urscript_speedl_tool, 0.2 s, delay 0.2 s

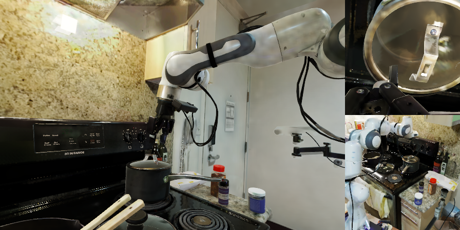R -54 87 684, -18 98 10, -52 -1 -86, 67. Camera 360, 0 -3 100, 100 -5 0

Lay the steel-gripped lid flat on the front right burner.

speedl(in_tool([-0.023, 0.008, 0.079, 0.09, 0.00, 0.41]), a=5)
rq_move(101)
